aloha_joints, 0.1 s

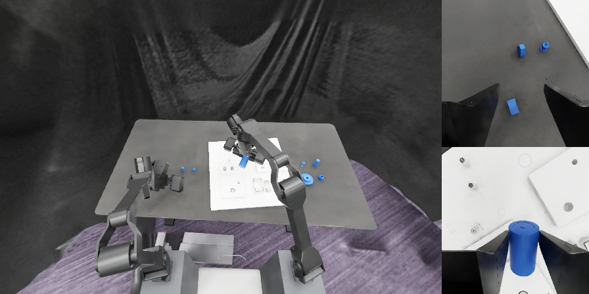R joints 25 131 120 -72 10 53, 442 -76 92, 19 -11 -98, -48 -88 0, 31. L joints 12 82 42 -16 21 19, 344 261 75, 59 -24 -77, -27 -96 10, 51. Camera -90 22 844, 62 2 -78, 0 -100 -2
[0.212, 1.436, 0.742, -0.282, 0.369, 0.334, 0.59, 0.438, 2.281, 2.101, -1.259, 0.178, 0.921, 0.36]

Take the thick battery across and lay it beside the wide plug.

[0.177, 1.449, 0.741, -0.247, 0.346, 0.315, 0.59, 0.438, 2.281, 2.101, -1.259, 0.178, 0.921, 0.29]
